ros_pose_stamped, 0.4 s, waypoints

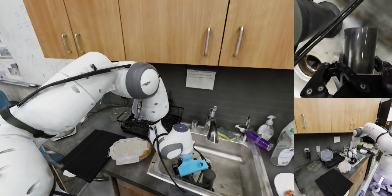R 480 -309 42, 4 -14 -99, -52 84 -14, 65. Camera -61 -336 808, 81 36 -46, 38 -93 -6
pose: {position: {x: 0.4800, y: -0.3087, z: 0.0423}, orientation: {x: -0.269, y: 0.960, z: -0.072, w: 0.002}}
gripper: {position: 0.0653}

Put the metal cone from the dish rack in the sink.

pose: {position: {x: 0.4816, y: -0.3111, z: 0.0422}, orientation: {x: -0.270, y: 0.960, z: -0.072, w: 0.007}}
gripper: {position: 0.0256}
